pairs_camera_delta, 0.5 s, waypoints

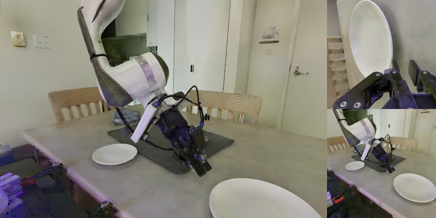R 96 146 455, 51 74 -44, -40 66 64, 22. Camera 296, 0 -97 -24

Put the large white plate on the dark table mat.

position x=+36 y=+33 z=-37 rotation rx=+0.0 ry=-0.1 rz=+0.1 grip=-1
